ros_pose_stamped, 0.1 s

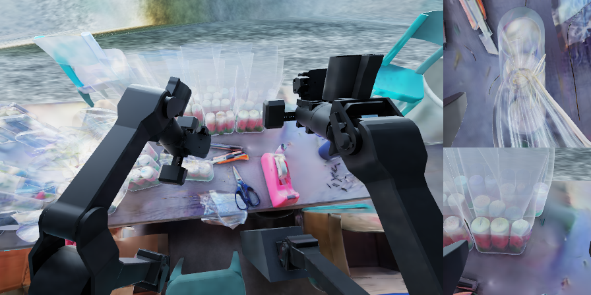R 353 -208 291, 77 -3 -63, -2 -100 2, 86. L 284 82 173, -1 -12 -99, -97 25 -2, 86. Camera 81 4 635, 44 -5 -89, -10 -99 0
right_pose: {position: {x: 0.3531, y: -0.2081, z: 0.2906}, orientation: {x: 0.904, y: -0.004, z: 0.427, w: 0.012}}
right_gripper: {position: 0.0859}
left_pose: {position: {x: 0.2844, y: 0.0819, z: 0.1729}, orientation: {x: 0.611, y: -0.789, z: 0.044, w: 0.042}}
left_gripper: {position: 0.0860}

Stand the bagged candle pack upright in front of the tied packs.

right_pose: {position: {x: 0.3498, y: -0.2070, z: 0.2875}, orientation: {x: 0.910, y: -0.005, z: 0.413, w: 0.011}}
right_gripper: {position: 0.0860}
left_pose: {position: {x: 0.2850, y: 0.0812, z: 0.1688}, orientation: {x: 0.612, y: -0.789, z: 0.040, w: 0.037}}
left_gripper: {position: 0.0695}
